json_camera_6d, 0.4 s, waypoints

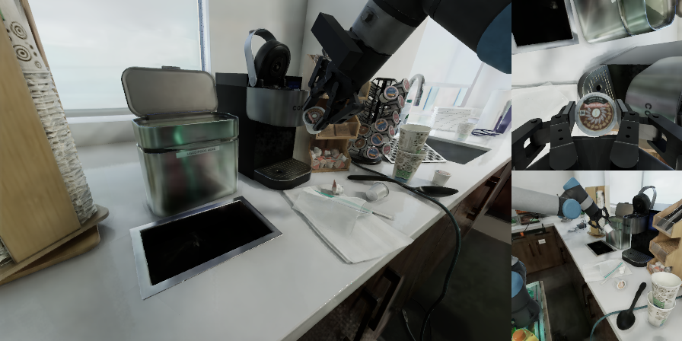R 126 -119 433, -32 50 81, -29 -86 42, 46. Camera 324, 5 -91 -42
{"arm": {"position": [0.126, -0.119, 0.433], "rotation": [-0.903, 0.100, -0.417, -0.290, -0.860, 0.420], "gripper": 0.046}}

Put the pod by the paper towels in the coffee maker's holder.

{"arm": {"position": [0.129, -0.165, 0.431], "rotation": [-0.911, -0.363, -0.198, 0.182, -0.782, 0.597], "gripper": 0.006}}
